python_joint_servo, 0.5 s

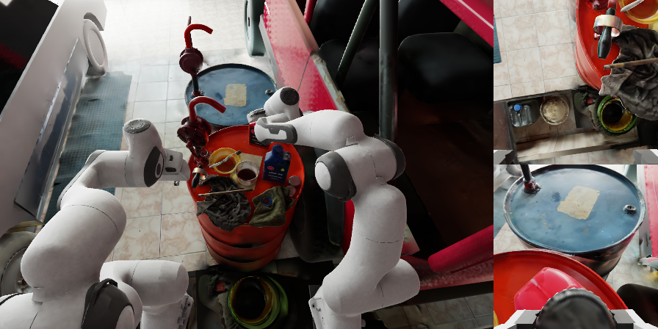R joints 12 31 7 -102 -3 165 43, 718 -61 239, 50 20 -84, 38 -92 1, 44. L joints 1 -37 0 -159 0 121 45, 330 314 297, -1 0 -100, 1 -100 0, 78. Camera -144 34 1101, 57 -1 -82, 1 -100 2
right.servo_j([0.217, 0.540, 0.117, -1.774, -0.054, 2.881, 0.742])
right.gripper.move(0.044)
left.servo_j([0.017, -0.650, 0.008, -2.771, 0.007, 2.107, 0.791])
left.gripper.move(0.078)

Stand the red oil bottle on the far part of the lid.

right.servo_j([0.119, 0.889, 0.373, -1.215, -0.028, 2.576, 0.295])
right.gripper.move(0.000)
